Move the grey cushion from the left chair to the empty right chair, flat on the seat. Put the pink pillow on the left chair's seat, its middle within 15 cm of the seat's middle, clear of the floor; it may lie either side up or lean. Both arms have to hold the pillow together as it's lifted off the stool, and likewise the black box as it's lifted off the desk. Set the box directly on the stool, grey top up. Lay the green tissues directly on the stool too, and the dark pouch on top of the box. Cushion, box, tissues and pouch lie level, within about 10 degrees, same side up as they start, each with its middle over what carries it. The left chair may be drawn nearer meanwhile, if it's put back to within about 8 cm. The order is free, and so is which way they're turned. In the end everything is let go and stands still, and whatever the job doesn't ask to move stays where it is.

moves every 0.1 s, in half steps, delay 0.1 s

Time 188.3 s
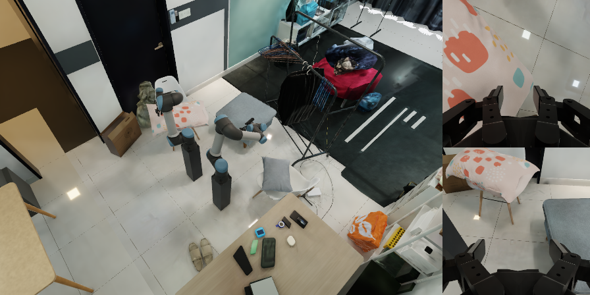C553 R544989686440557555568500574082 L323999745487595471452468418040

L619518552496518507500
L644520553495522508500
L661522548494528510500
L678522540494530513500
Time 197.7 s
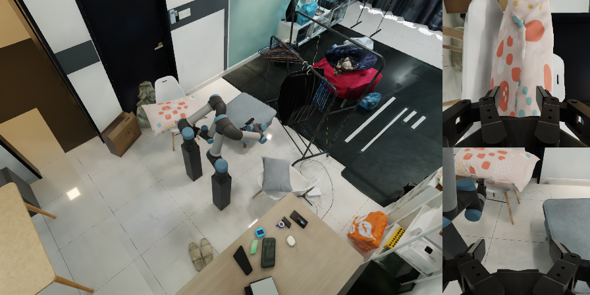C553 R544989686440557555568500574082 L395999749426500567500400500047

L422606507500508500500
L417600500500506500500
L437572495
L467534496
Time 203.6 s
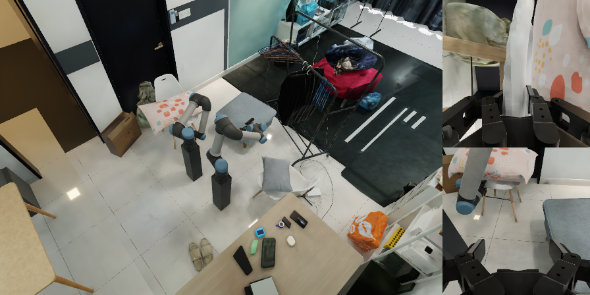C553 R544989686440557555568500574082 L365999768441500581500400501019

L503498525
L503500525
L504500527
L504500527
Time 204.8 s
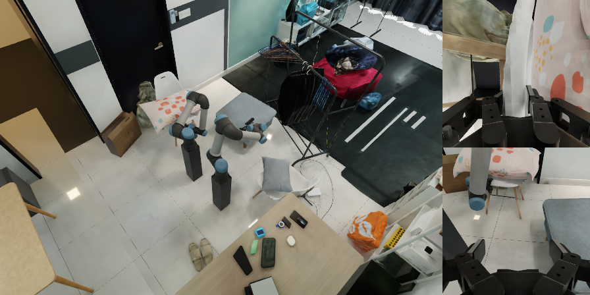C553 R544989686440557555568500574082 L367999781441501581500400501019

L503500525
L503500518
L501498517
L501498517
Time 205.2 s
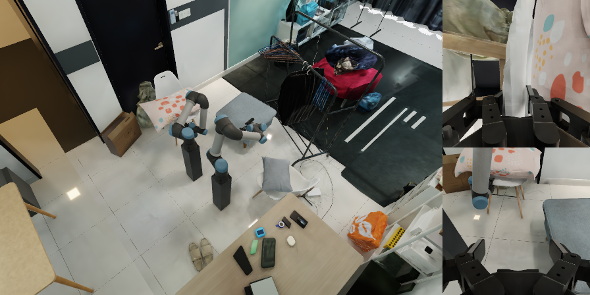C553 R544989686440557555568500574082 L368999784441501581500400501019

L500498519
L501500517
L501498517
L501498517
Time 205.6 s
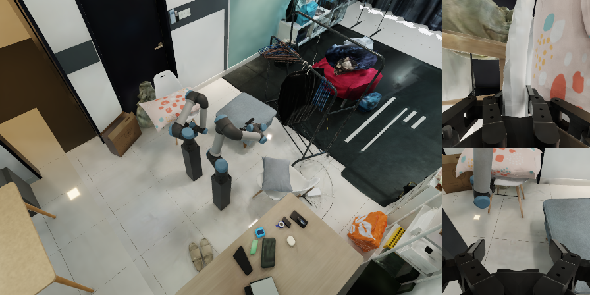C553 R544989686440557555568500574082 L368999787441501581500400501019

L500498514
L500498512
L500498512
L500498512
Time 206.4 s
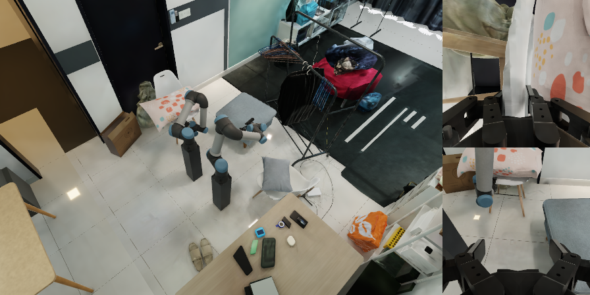C553 R544989686440557555568500574082 L369999790441501581500400501019

L499498509
L497498508
L499498509
L497498508
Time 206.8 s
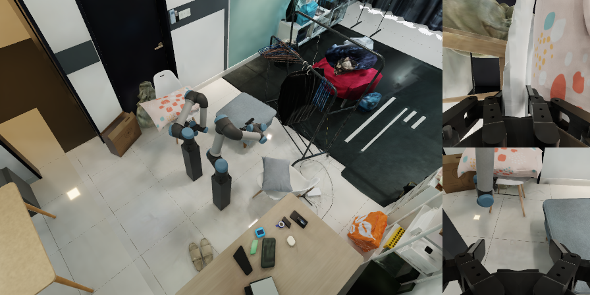C553 R544989686440557555568500574082 L369999791441501581500400501019

L499498509
L499498509
L499498509
L499498509
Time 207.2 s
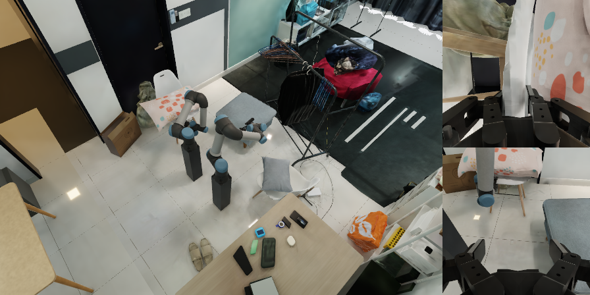C553 R544989686440557555568500574082 L369999792441501581500400501019

L499498509
L498498506
L500498504
L498498503
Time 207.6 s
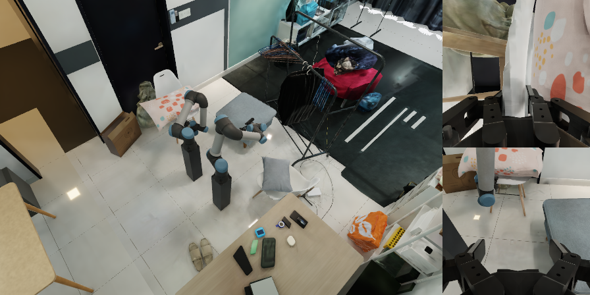C553 R544989686440557555568500574082 L369999793441501581500400501019

L498498503
L498498503
L498498503
L498498503
L498498503
L498498503
L498498503
L498498503
L498498503
L498498503
L500498512
L502498520
L503498528
L502498527
L502498527
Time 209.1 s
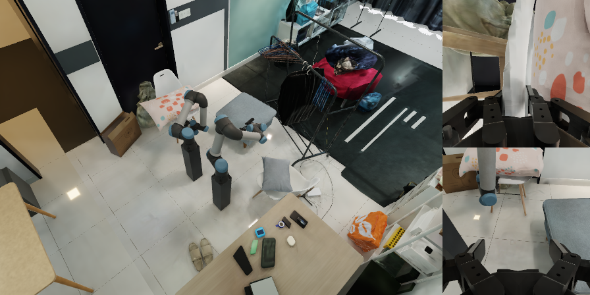C553 R544989686440557555568500574082 L370999796441501581500400501019

L502498527
L502498527
L502498527
L502498527
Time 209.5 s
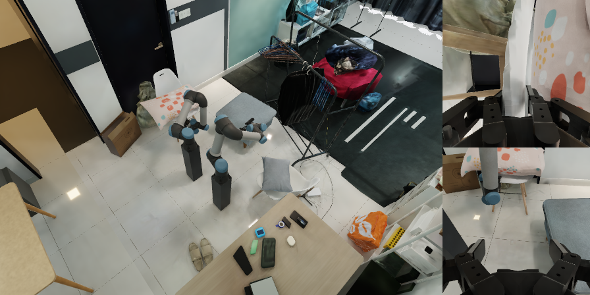C553 R544989686440557555568500574082 L371999800441501581500400501019

L503498528
L502498527
L502498527
L502498527
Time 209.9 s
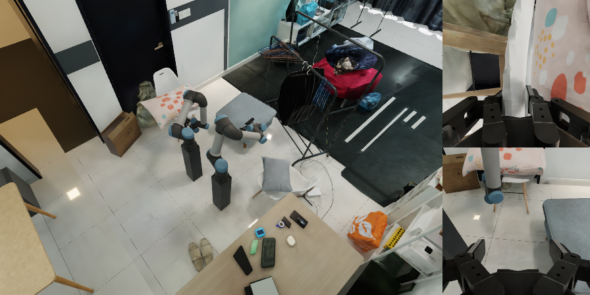C553 R544989686440557555568500574082 L371999804441501581500400501019

L502498527
L502498527
L502498527
L502498527
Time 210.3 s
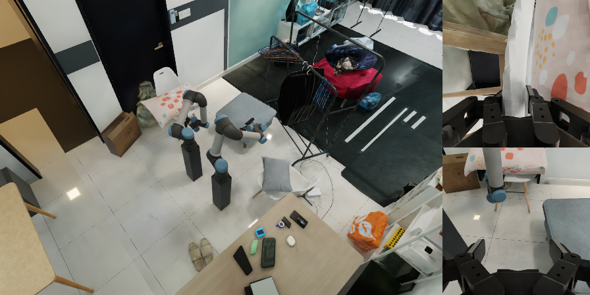C553 R544989686440557555568500574082 L372999809441501581500400501019

L502498527
L501498529
L501498529
L500498526
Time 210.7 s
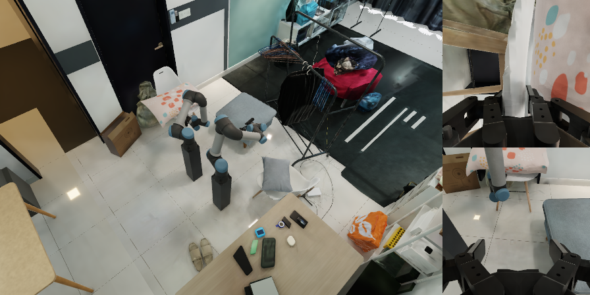C553 R544989686440557555568500574082 L373999813441500581500400501019

L500498526
L500500526
L500500526
L500500526
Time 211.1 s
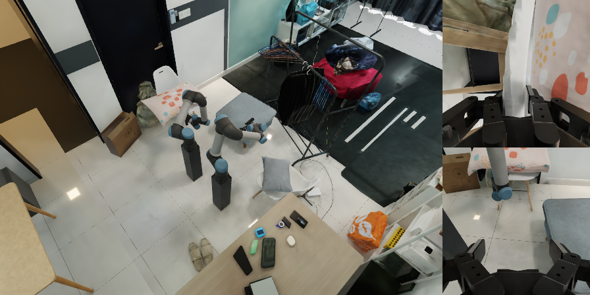C553 R544989686440557555568500574082 L374999818441500581500400500019

L498502525
L498502525
L499502523
L498502515
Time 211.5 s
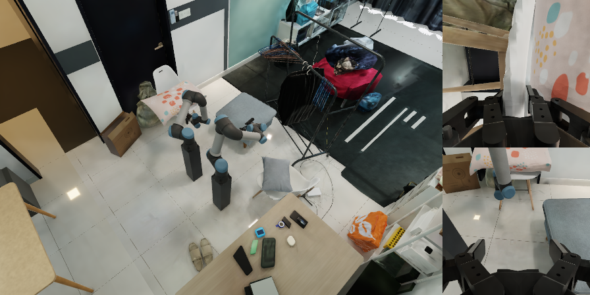C553 R544989686440557555568500574082 L374999822441500581500400500019

L496504514
L496504514
L498504515
L497504512
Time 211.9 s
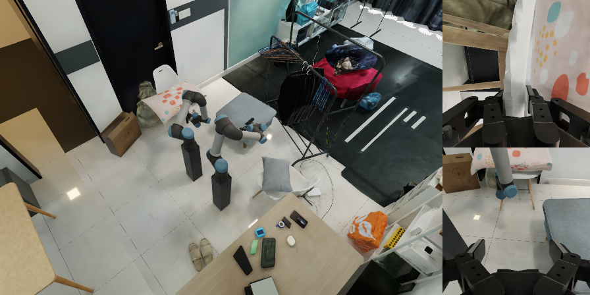C553 R544989686440557555568500574082 L375999825441500581500400500019

L497504512
L496504514
L496504510
L496506510
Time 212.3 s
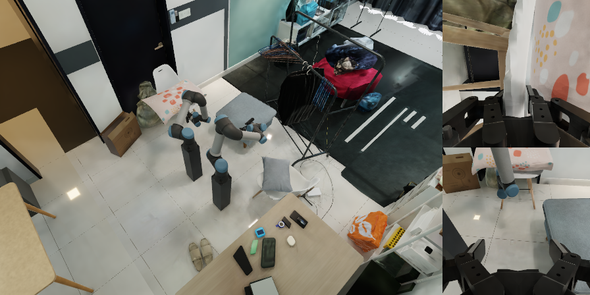C553 R544989686440557555568500574082 L375999828441500581500400500019

L497506508
L498504511
L496504507
L496504507
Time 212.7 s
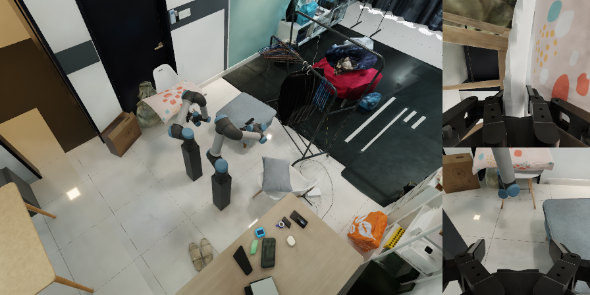C553 R544989686440557555568500574082 L375999829441500581500400500019

L496504507
L496504507
L496504507
L495504504
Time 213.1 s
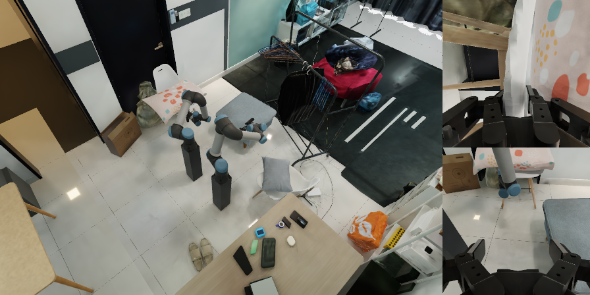C553 R544989686440557555568500574082 L375999830441500581500400500019

L495504504
L495506504
L497506505
L497504505
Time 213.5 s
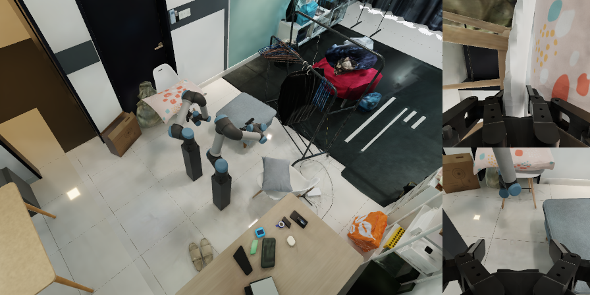C553 R544989686440557555568500574082 L376999831441500581500400500019

L497504505
L497504505
L496504507
L497504505
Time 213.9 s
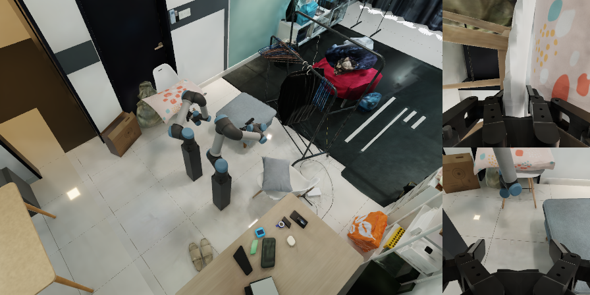C553 R544989686440557555568500574082 L376999832441500581500400500019

L497504505
L496504502
L496504502
L496504500
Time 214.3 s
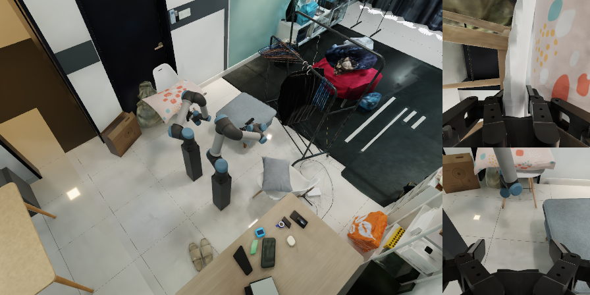C553 R544989686440557555568500574082 L376999833441500581500400500019

L496504500
L496504500
L496504500
L496504500
L496504500
L496502500
L496502500
L496502500
L496502500
L496502500
L497502501
hold
L500502504
L501502506
L504502509
L506502509
L510504514
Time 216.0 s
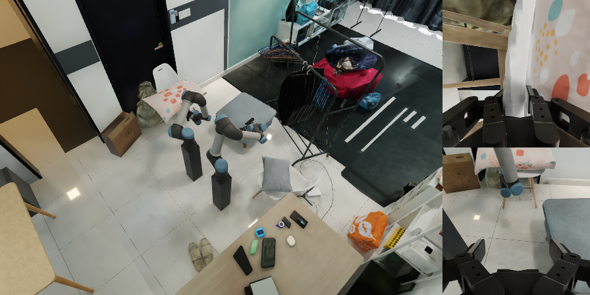C553 R544989686440557555568500574082 L376999834441500581500400500019

L512504515
L516502520
L516502520
L517502522
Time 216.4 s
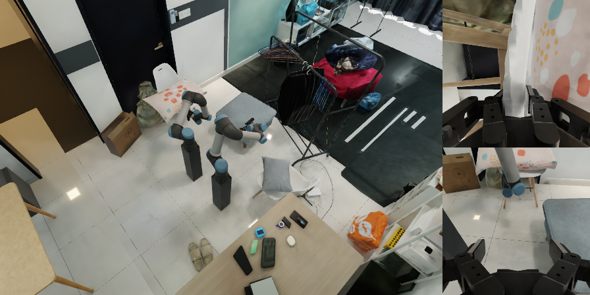C553 R544989686440557555568500574082 L378999837441500580500400500019

L518502523
L518500523
L518500523
L518500523
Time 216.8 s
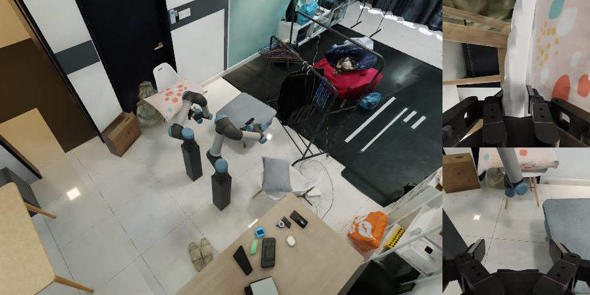C553 R544989686440557555568500574082 L380999841441500580500400500019

L518502523
L518502523
L518500523
L517500525
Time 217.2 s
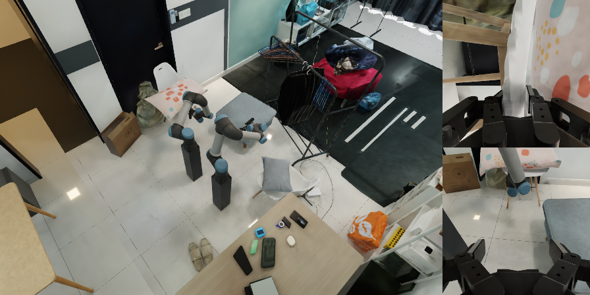C553 R544989686440557555568500574082 L382999844441500580500400501020

L517500525
L517500525
L516500524
L516500524
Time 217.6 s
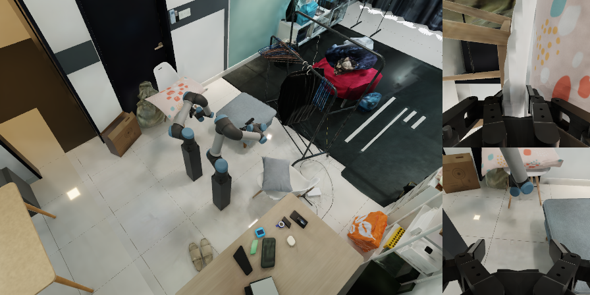C553 R544989686440557555568500574082 L384999848441500580500400501020

L514500526
L514500526
L514500526
L514502526
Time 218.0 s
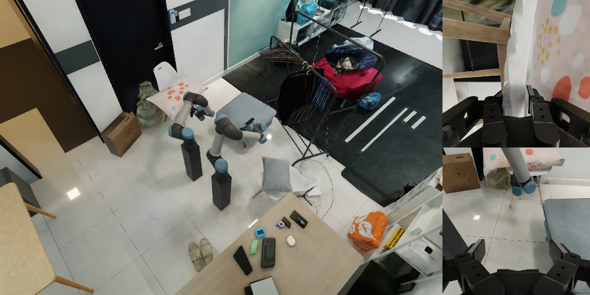C553 R544989686440557555568500574082 L386999853441500580500400501020

L514502526
L514500526
L513500525
L512500526
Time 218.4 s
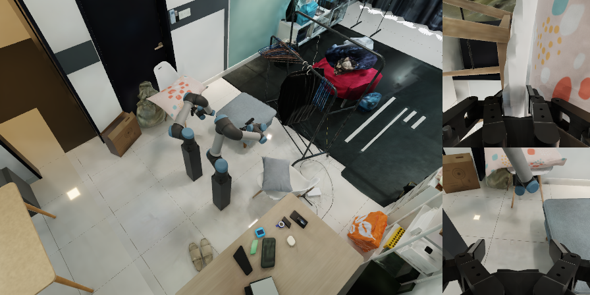C553 R544989686440557555568500574082 L387999857441500580500400501020

L512502526
L512500526
L510500525
L507500526
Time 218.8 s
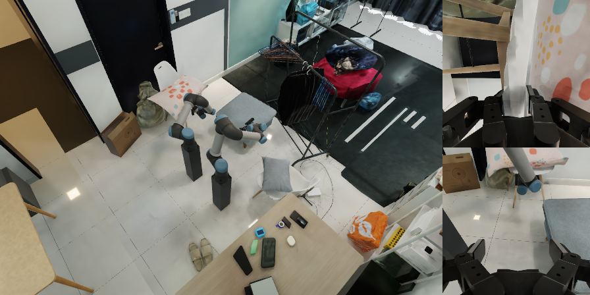C553 R544989686440557555568500574082 L389999861441500581500400500020

L507502526
L507502526
L506502525
L504502527
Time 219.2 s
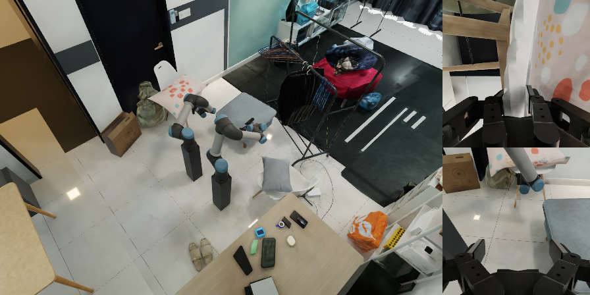C553 R544989686440557555568500574082 L390999866441500581500400500020

L503502525
L503502525
L501502524
L500502526
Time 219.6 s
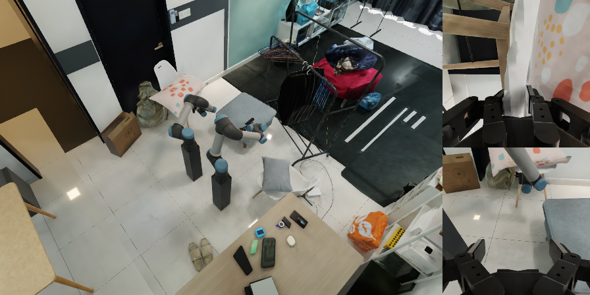C553 R544989686440557555568500574082 L391999870441500581500400500020

L500502526
L498502525
L498502525
L497504524
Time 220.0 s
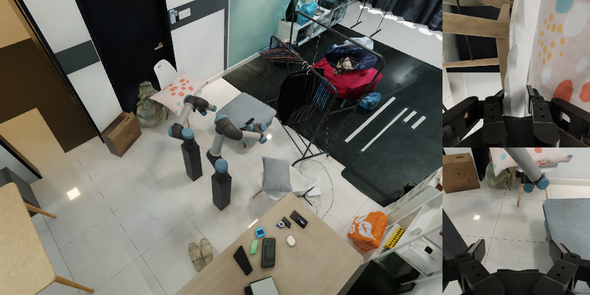C553 R544989686440557555568500574082 L392999875441500581500400500020

L497504524
L497504524
L497504524
L495504523
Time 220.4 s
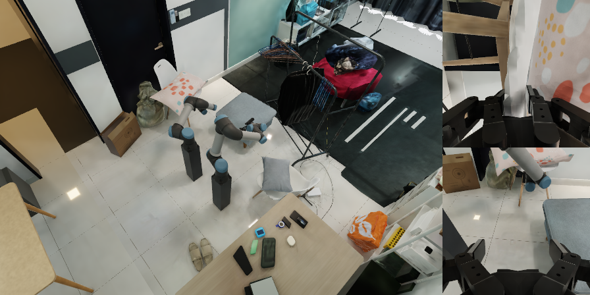C553 R544989686440557555568500574082 L393999879441500581500400500020

L495504523
L495504516
L493504515
L493504512
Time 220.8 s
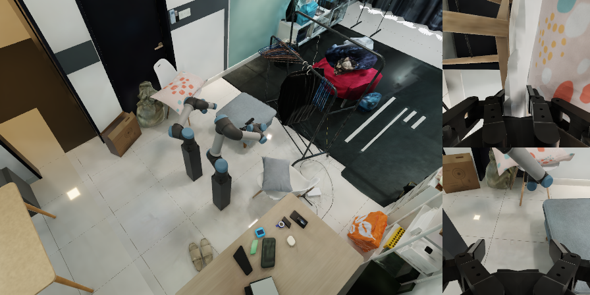C553 R544989686440557555568500574082 L393999883441500581500400500020

L493506515
L495506508
L493506507
L492506509
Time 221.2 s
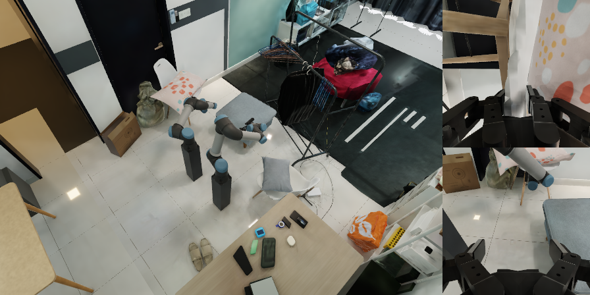C553 R544989686440557555568500574082 L393999885441500581500400500020

L493506512
L492506509
L492506505
L492506505
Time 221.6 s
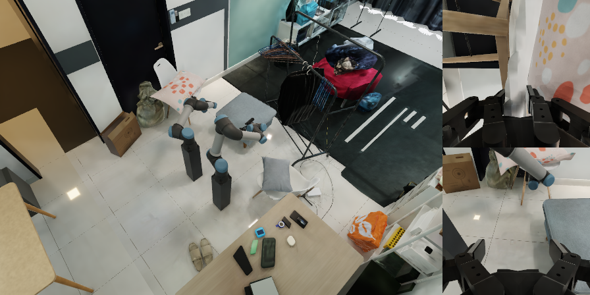C553 R544989686440557555568500574082 L392999887441500581500400500020

L492506505
L491506506
L492506505
L492506505
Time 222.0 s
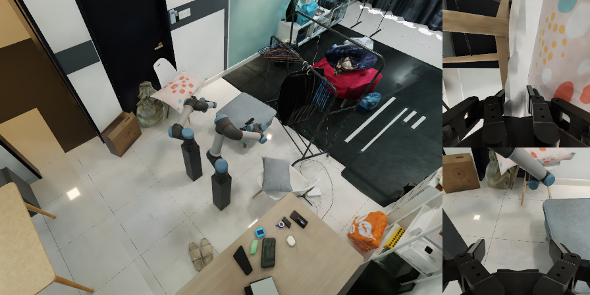C553 R544989686440557555568500574082 L392999889441500581500400500020

L493506503
L492506505
L492506505
L492506505
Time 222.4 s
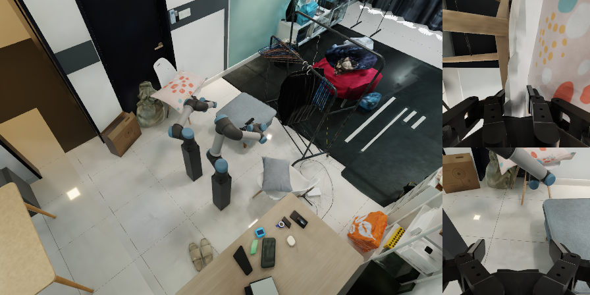C553 R544989686440557555568500574082 L392999889441500581500400500020

L493506503
L492506505
L492504505
L491502506
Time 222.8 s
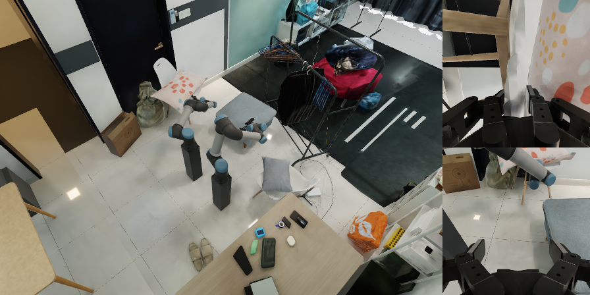C553 R544989686440557555568500574082 L392999890441500581500400500020

L490500505
L490500505
L489498502
L489498502
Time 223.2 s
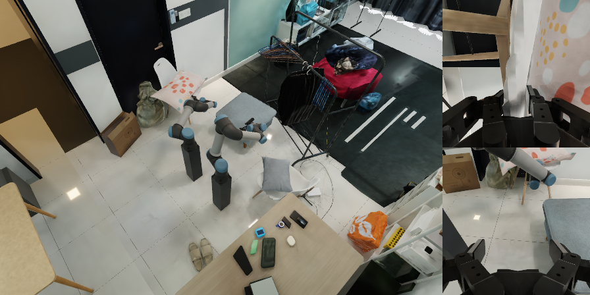C553 R544989686440557555568500574082 L393999891441501581500400501021

L489496502
L489496502
L490496501
L490496501
L490496501
L489496502
L489496502
L490496501
L490496501
L488496500
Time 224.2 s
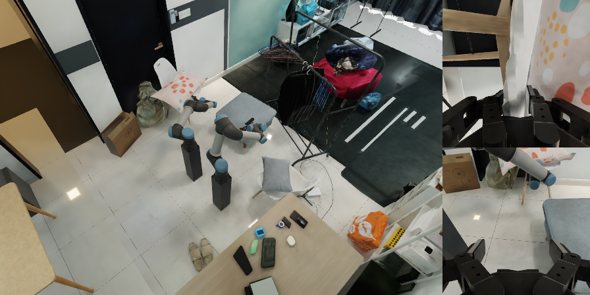C553 R544989686440557555568500574082 L393999891441501581500400501021

L490496501
L500500500
L500500500500500500490
L505504496
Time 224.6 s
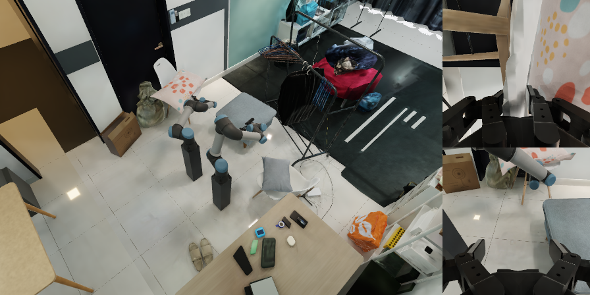C553 R544989686440557555568500574082 L392999891441501581500400501021

hold
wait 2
L500494500
L500492500503498499490
L500488500503496499490
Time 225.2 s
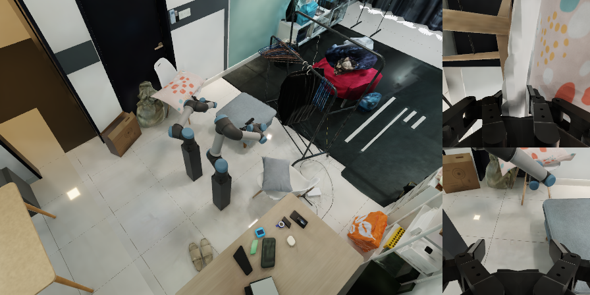C553 R544989686440557555568500574082 L393999890442501581500400501021

L501484503503494499490
L502484504
L502486504503496499490
L502490504
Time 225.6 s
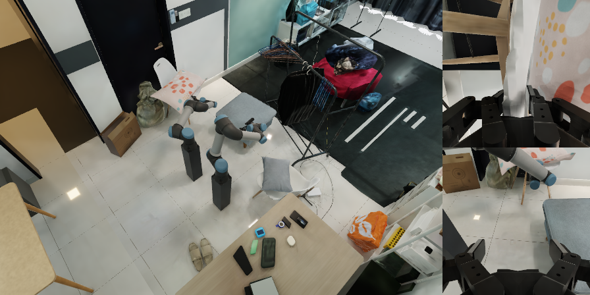C553 R544989686440557555568500574082 L392999890439501579500400501021

L498490506503496499490
L498492506
L496492507
L491492506503498499490
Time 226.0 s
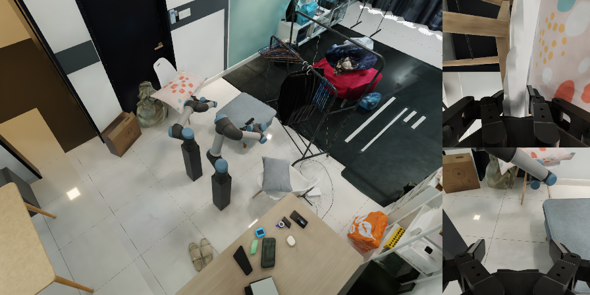C553 R544989686440557555568500574082 L391999890438500578500400501021

L489492507
L486492508503496499490
L484492506
L480490506
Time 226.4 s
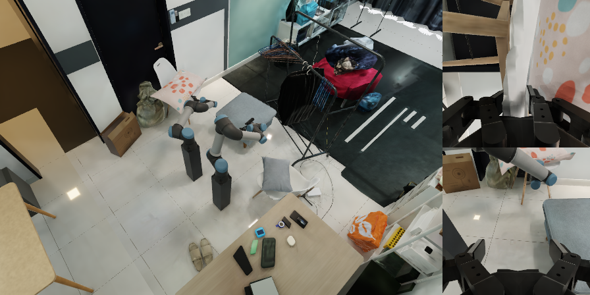C553 R544989686440557555568500574082 L391999891437500578500400501021

L478490505501496498490
L481490504
L481490504
L482492505
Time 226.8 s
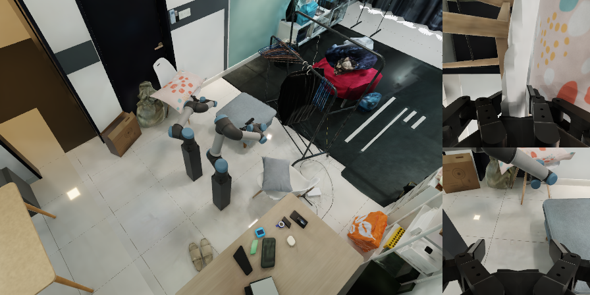C553 R544989686440557555568500574082 L390999891437501577500400501021

L481492504503496499490
L481492504
L481492504
L481492504
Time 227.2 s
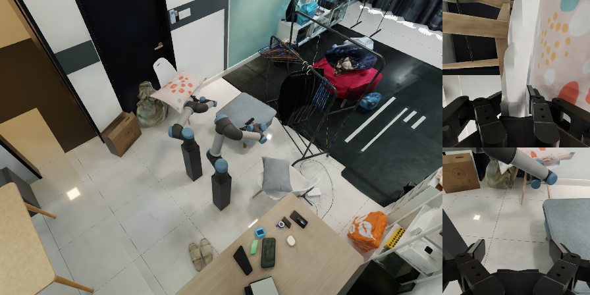C553 R544989686440557555568500574082 L389999891436501577500400501021

L478490505
L500500500500500500490
L500500500
L513508494
